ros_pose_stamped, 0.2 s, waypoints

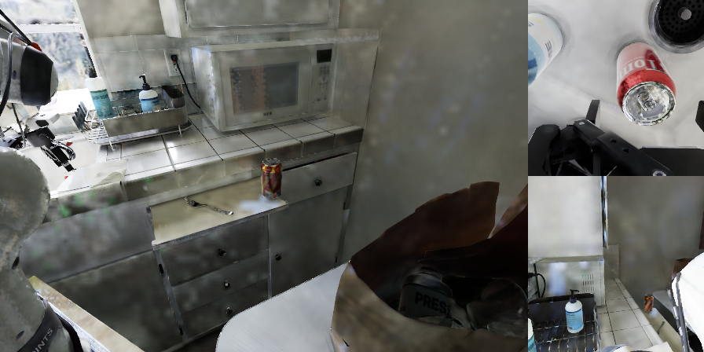R 399 659 146, 20 -7 -98, 11 99 -5, 88. Camera 1 -410 576, 76 42 -50, 47 -88 -3
pose: {position: {x: 0.3992, y: 0.6592, z: 0.1464}, orientation: {x: 0.053, y: 0.993, z: -0.028, w: 0.105}}
gripper: {position: 0.0875}

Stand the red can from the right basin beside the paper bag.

pose: {position: {x: 0.4059, y: 0.6593, z: 0.1115}, orientation: {x: 0.051, y: 0.993, z: -0.027, w: 0.103}}
gripper: {position: 0.0878}
